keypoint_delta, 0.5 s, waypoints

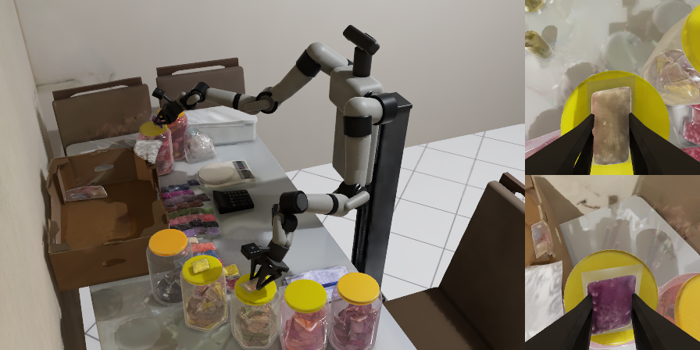R -434 1107 2018, -78 61 11, 14 1 99, 35. L -18 1128 1112, -51 79 -34, -54 1 84, 31. Camera 1342, 0 56 83, 100 0 0

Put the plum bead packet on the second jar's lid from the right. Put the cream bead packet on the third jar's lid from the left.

R500499500496500477503500524 L500500500482500528514500475
